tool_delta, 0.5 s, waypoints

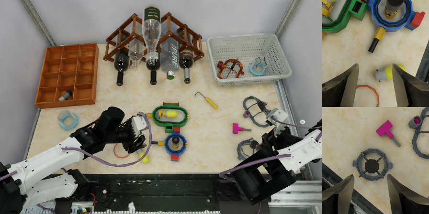R 335 811 301, -49 65 59, 77 0 64, 50. L -105 851 333, 73 62 28, 37 -2 -93, 51. Camera 957, -3 87 48, 100 4 0

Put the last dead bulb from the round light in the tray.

R500500500 L535524542507512497493
